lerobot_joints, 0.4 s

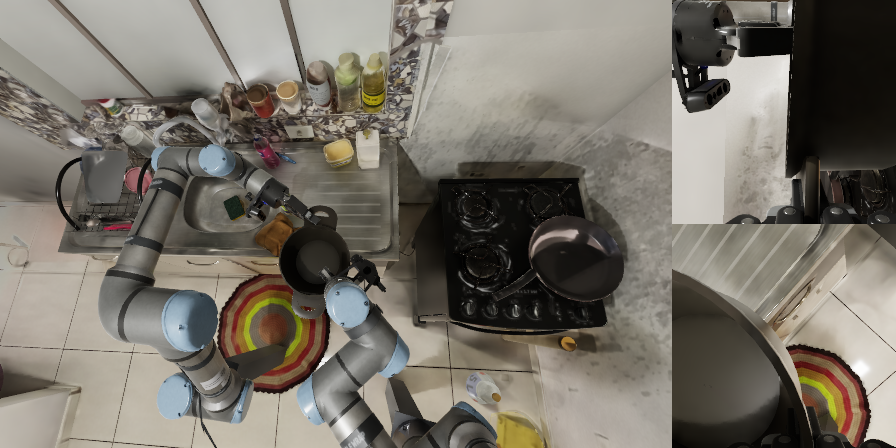R joints -36 -84 -106 -64 90 89, 410 -28 255, 16 21 -96, -55 -79 -26, 8. L joints -82 -123 -65 -156 29 -104, 567 70 304, -34 -93 -13, 4 12 -99, 9. Camera 349 -131 1118, 26 16 -95, 24 -97 -10
{"right_j1.pos": -35.9, "right_j2.pos": -84.2, "right_j3.pos": -106.3, "right_j4.pos": -64.1, "right_j5.pos": 89.5, "right_j6.pos": 88.5, "right_grip.pos": 9, "left_j1.pos": -81.8, "left_j2.pos": -123.2, "left_j3.pos": -65.2, "left_j4.pos": -155.9, "left_j5.pos": 29.2, "left_j6.pos": -104.5, "left_grip.pos": 10}

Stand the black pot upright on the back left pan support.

{"right_j1.pos": -35.8, "right_j2.pos": -84.1, "right_j3.pos": -106.6, "right_j4.pos": -64.0, "right_j5.pos": 89.5, "right_j6.pos": 88.6, "right_grip.pos": 0, "left_j1.pos": -81.7, "left_j2.pos": -123.1, "left_j3.pos": -65.2, "left_j4.pos": -155.6, "left_j5.pos": 29.3, "left_j6.pos": -104.4, "left_grip.pos": 56}
